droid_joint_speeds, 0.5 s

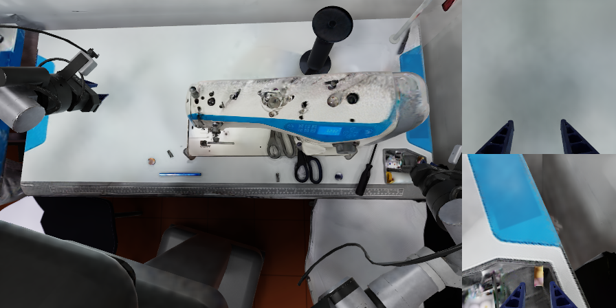R joints -17 -32 -38 -69 -43 63 -128, 424 -561 44, 66 -5 -75, -8 -100 0, 22. L joints -6 54 -5 -116 44 72 92, 391 337 95, 47 -7 -88, -45 -88 -17, 40. Camera 208 -150 843, 13 12 -98, 26 -96 -8

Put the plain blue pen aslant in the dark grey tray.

[0.00, 0.00, 0.00, 0.00, 0.00, 0.00, 0.00, 0.78, 0.13, 0.02, 0.25, 0.12, -0.05, -0.11, 0.00, 0.61]
